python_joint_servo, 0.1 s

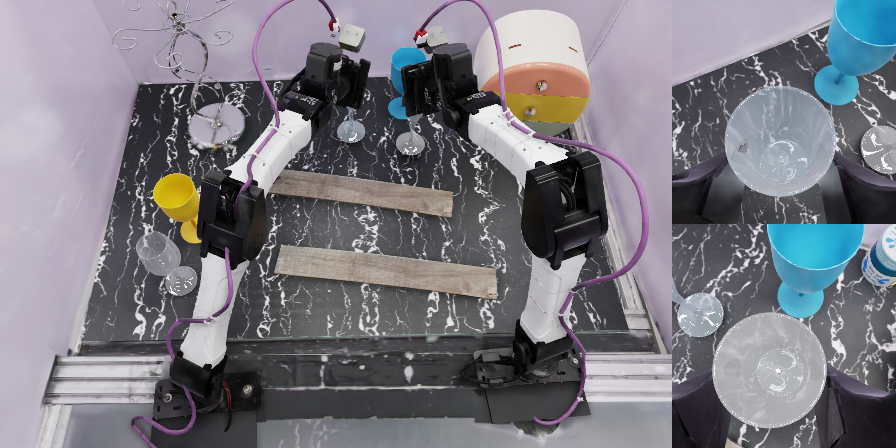R joints 15 112 90 -8 0 1, 544 -161 177, 84 22 -50, 25 -97 0, 52. L joints -30 138 127 -12 -1 0, 592 -23 174, 80 -44 -40, -48 -88 0, 52. Camera -174 47 962, 47 -1 -88, -8 -100 -3
right.servo_j([0.255, 1.948, 1.569, -0.141, -0.005, 0.013])
right.gripper.move(0.052)
left.servo_j([-0.516, 2.411, 2.219, -0.218, -0.009, 0.006])
left.gripper.move(0.052)

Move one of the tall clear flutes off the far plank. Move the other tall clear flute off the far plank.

right.servo_j([0.253, 1.941, 1.551, -0.127, -0.015, 0.016])
right.gripper.move(0.041)
left.servo_j([-0.517, 2.401, 2.188, -0.197, -0.018, 0.004])
left.gripper.move(0.040)
